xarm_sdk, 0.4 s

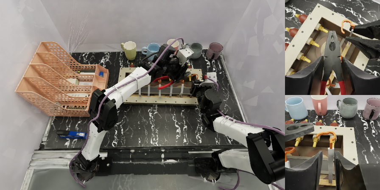R 384 -230 170, 100 2 -7, 1 -100 -1, 23. L 402 -147 212, 36 -79 -50, -89 -44 6, 31. Camera -94 31 847, 51 2 -86, 1 -100 -2
right.set_servo_cartesian([384.3, -230.4, 169.7, -170.8, -86.0, -8.4])
right.set_gripper_position(210)
left.set_servo_cartesian([401.7, -147.2, 212.2, 172.9, -59.4, -57.4])
left.set_gripper_position(292)

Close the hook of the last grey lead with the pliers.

right.set_gripper_position(215)
left.set_servo_cartesian([399.4, -145.8, 213.2, 172.6, -59.3, -57.4])
left.set_gripper_position(38)
